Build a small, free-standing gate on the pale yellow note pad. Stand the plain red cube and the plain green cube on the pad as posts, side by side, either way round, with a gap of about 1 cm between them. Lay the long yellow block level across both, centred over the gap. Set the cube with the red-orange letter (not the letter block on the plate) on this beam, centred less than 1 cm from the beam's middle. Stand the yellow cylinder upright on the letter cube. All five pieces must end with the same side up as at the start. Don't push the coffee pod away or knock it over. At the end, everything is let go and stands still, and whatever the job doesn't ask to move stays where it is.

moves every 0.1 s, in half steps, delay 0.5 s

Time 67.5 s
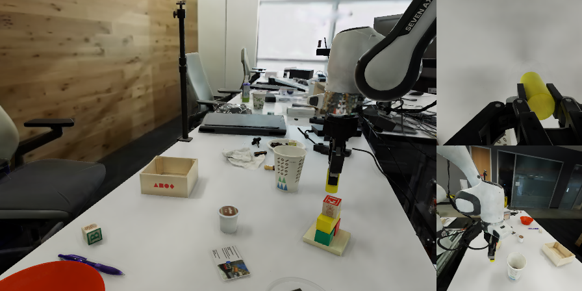C520 R576579414502600500470500405029e639431365

R472480429498444501490
R475492430498444501490
R475500430498444501490
R475502430498444501490
R474502428498444501490
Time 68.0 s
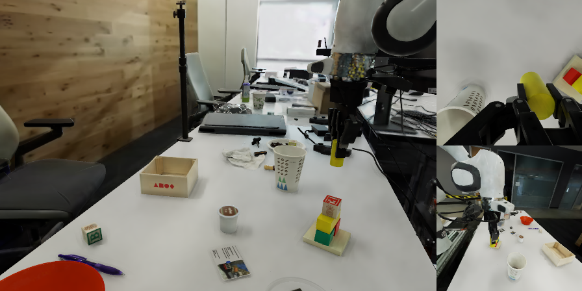C520 R573560407501600500500500400029e657430355

R472502429496444502490
R472504429496446502490
R474506433496450502490
R480506445496460502490
R482508453496466502490
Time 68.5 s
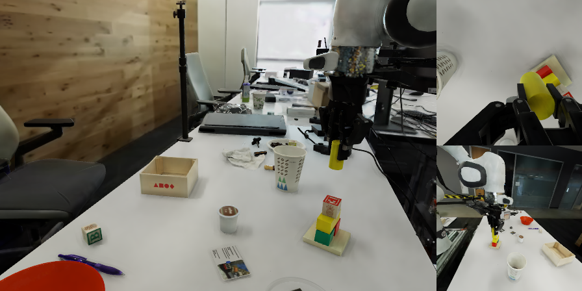C520 R568557396501600501532501405029e660430354

R484510459496470502490
R484512463495472503490
R485514465495474503490
R484514468495478503490
R487514473495484503490
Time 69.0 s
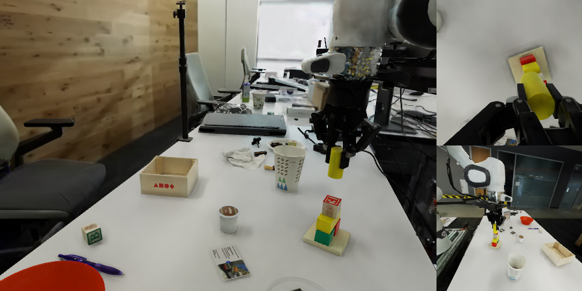C520 R564557386501600502556501417029e660430355

R487520477495478503490
R488526479495472503490
R489530481495466503490
R488528484495474503490
R488524488495482503490
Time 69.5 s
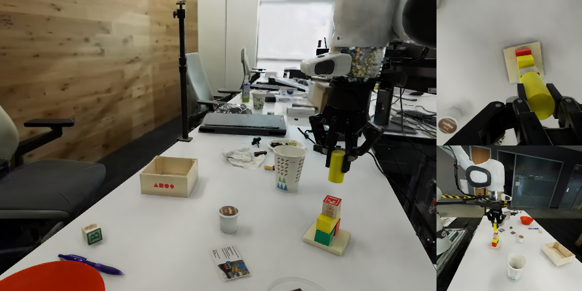C520 R562557381501600502568501427029e660430355

R487518491495490503490
R487514491495494504490
R487512491495494504490
R487512491495494504490
R489512492495496503490
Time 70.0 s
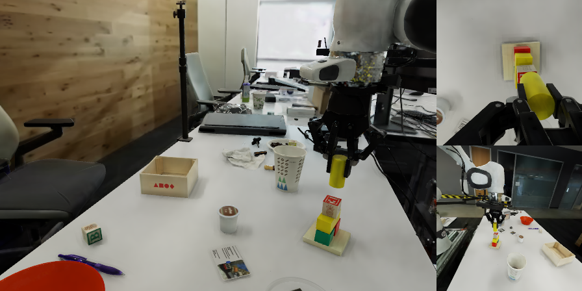C520 R562559379502600502578500437029e659430355

R493510495
R496506497
hold
hold
hold
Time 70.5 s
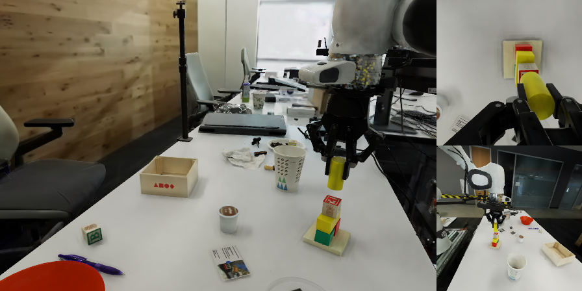C520 R561560379501600502580500440029e658430356

hold
hold
hold
hold
hold
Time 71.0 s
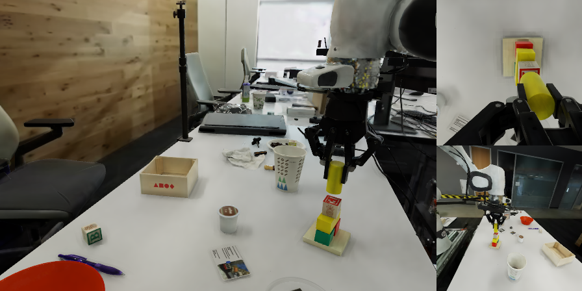C520 R560561378501600500580499440029e656430357

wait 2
R502506499
R504512500
R504518500
R504524500
R506530499
R506530499
R504526500
R504520500
R503514501
R504512500
R504510500
R504510500
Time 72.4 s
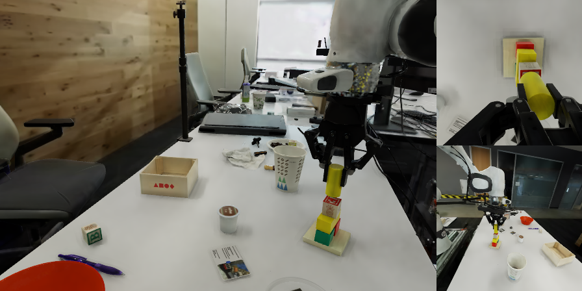C520 R561563378501600500580500440029e655430357

R503510501
R502506499
hold
hold
hold
hold
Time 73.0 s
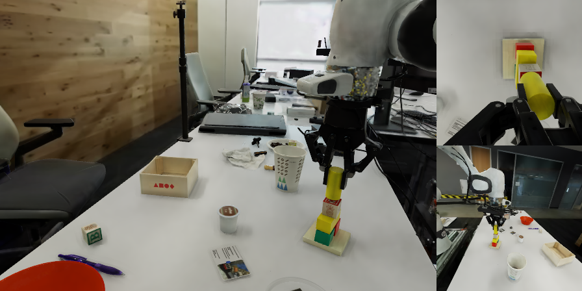C520 R561565378501600500580500440029e653430357

R500500500500500500540
R500500500500500500540
R500500500500500500540
R500500500500500500540
R500500500500500500536
R500500500500500500528
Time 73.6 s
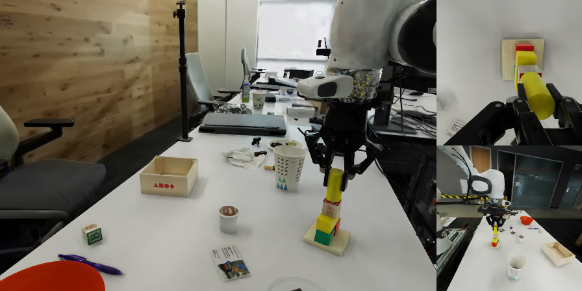C520 R561566378501600500580499440029e653430357

R500500500500500500519
R500500500500500500511
hold
hold
hold
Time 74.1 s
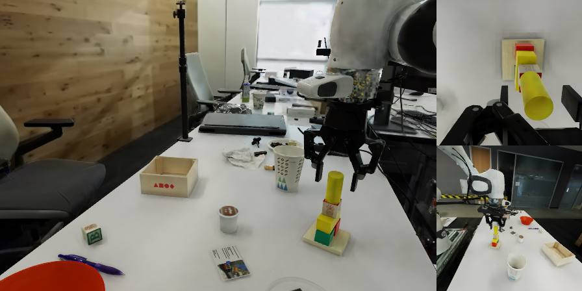C520 R561566378501600500580499440063e653430357

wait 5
R500464500
R500428500
R526388494
R552358488
R575368481
R590386479
R573428485
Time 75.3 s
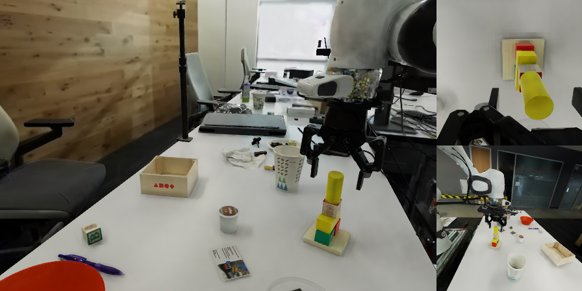C520 R561565378501600500580500440082e655430357

R553464490
R534488497
R522498500
R515500504
R509498505
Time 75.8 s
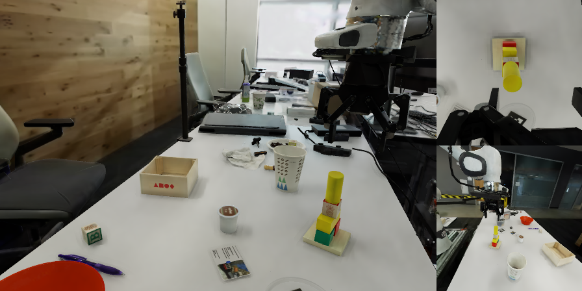C520 R568545376501600498580498440082e674433353

R505496506
R503496507
R503496505
R500496504
R499496503
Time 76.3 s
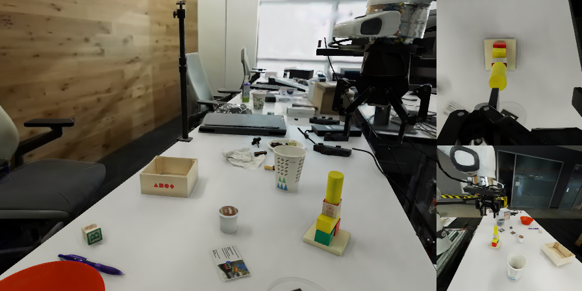C520 R572542374500600498581499441082e683436352

hold
hold
hold
hold
hold
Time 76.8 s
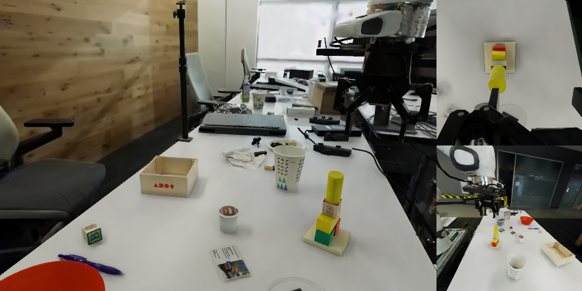C520 R573542375501600500580499440082e684437351

hold
hold
hold
hold
hold
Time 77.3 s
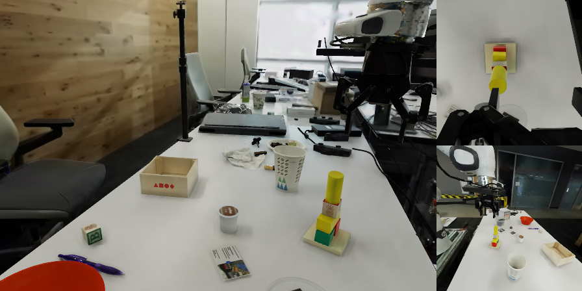C520 R573542375500600500580500440082e684437351

hold
hold
hold
hold
hold
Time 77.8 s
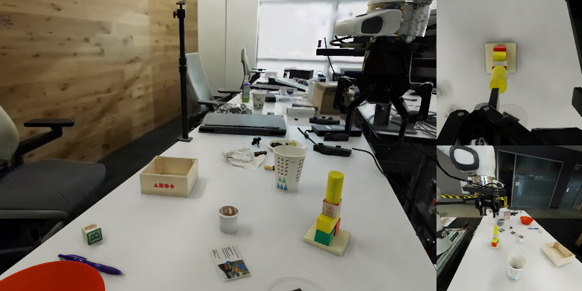C520 R573542375500600500580500440082e684437351

done
